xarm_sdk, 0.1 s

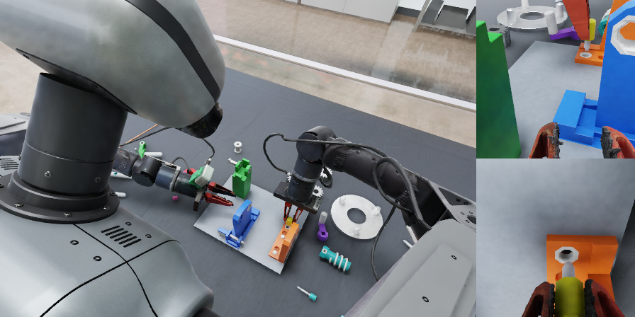R 375 -136 60, -25 -1 -97, 2 -100 0, 13. L 348 28 58, 26 -95 -19, -96 -27 -1, 20. Camera 4 -197 696, 57 33 -76, 50 -87 0
right.set_servo_cartesian([374.7, -135.9, 59.7, 179.9, 14.8, 0.9])
right.set_gripper_position(132)
left.set_servo_cartesian([348.0, 28.4, 58.3, -178.2, -78.8, -76.4])
left.set_gripper_position(198)

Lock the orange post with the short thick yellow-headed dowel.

right.set_servo_cartesian([375.6, -135.0, 56.9, 179.6, 14.4, 0.4])
right.set_gripper_position(0)
left.set_servo_cartesian([348.0, 28.5, 58.4, -178.8, -78.8, -75.7])
left.set_gripper_position(187)
